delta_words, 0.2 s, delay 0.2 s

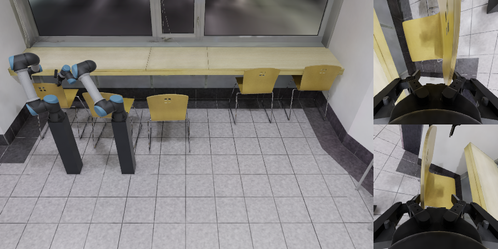R -1376 1741 2792, -58 76 28, -9 -41 91, 85. L -1684 1734 2782, -5 95 31, -12 30 -95, 85. Camera 1819, 0 64 77, 100 0 0

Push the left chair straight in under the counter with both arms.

R right 3 up 4 away 37 tipaway 2 cw 1 tipleft 2 close 1 L right 2 down 1 away 39 tipaway 1 cw 1 close 1
